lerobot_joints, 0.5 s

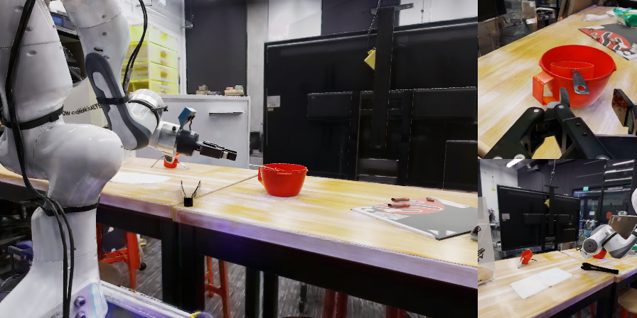R joints 7 -18 4 -157 -91 113 -42, 456 -129 116, 45 -85 -26, -89 -46 0, 50. Camera -390 -576 243, 88 45 -14, 45 -89 1
{"j1.pos": 7.3, "j2.pos": -17.7, "j3.pos": 3.9, "j4.pos": -156.7, "j5.pos": -91.2, "j6.pos": 113.2, "j7.pos": -42.3, "grip.pos": 56}

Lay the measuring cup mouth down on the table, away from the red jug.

{"j1.pos": 4.0, "j2.pos": -12.2, "j3.pos": -1.5, "j4.pos": -154.9, "j5.pos": -102.4, "j6.pos": 118.1, "j7.pos": -37.4, "grip.pos": 56}
